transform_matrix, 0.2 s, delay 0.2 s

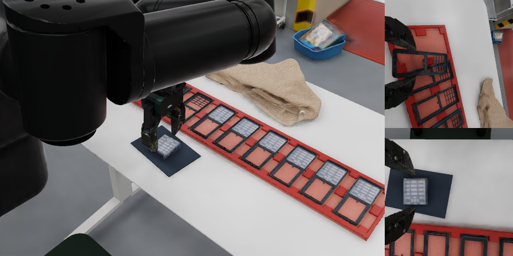R 347 0 23, 0 0 -100, 100 7 0, 67. L 446 341 47, 60 -12 -79, -23 -97 -3, 54. Camera -182 -559 763, 55 49 -67, 67 -75 0
right matrix: -0.067 0.998 0.004 0.347 0.998 0.067 0.000 0.000 0.000 0.004 -1.000 0.023; gripper: 0.067
left matrix: 0.765 -0.232 0.601 0.446 -0.204 -0.972 -0.116 0.341 0.611 -0.034 -0.791 0.047; gripper: 0.054

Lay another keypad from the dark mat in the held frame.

right matrix: -0.067 0.998 0.004 0.347 0.998 0.067 0.000 0.000 -0.001 0.004 -1.000 0.023
left matrix: 0.715 -0.508 0.480 0.436 -0.443 -0.861 -0.251 0.304 0.540 -0.033 -0.841 0.062; gripper: 0.040
